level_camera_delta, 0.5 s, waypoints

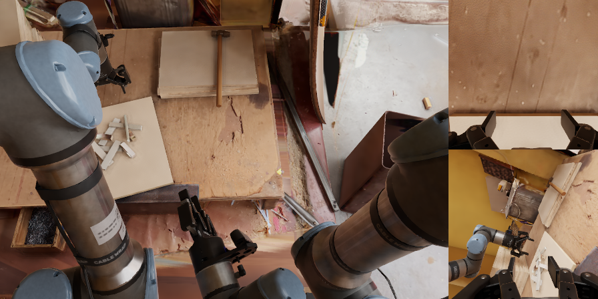R -73 741 271, -35 10 93, 36 93 3, 49. L -347 867 654, -1 100 0, 96 0 29, 87. Camera 909, 1 88 47, 100 -1 0

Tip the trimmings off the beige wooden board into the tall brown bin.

R414608490495463534499 L500509500500500500500
